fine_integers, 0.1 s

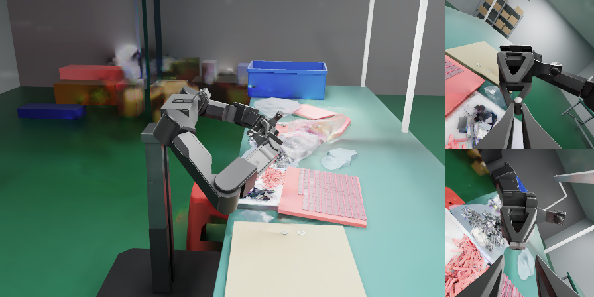R 478 -24 225, 1 100 -1, 60 0 80, 36. L 470 14 226, 0 -100 0, -79 0 62, 9. Base. Camera 418 -1745 811, -7 94 -34, 100 8 0
47823,-2420,22530,-6377,-18587,-18492,3577,47035,1441,22614,14511,-7013,7083,863,0,0,0

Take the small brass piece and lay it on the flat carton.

47923,-2060,22651,-6451,-18614,-18523,3555,47036,1442,22616,14509,-7018,7090,576,0,0,-5
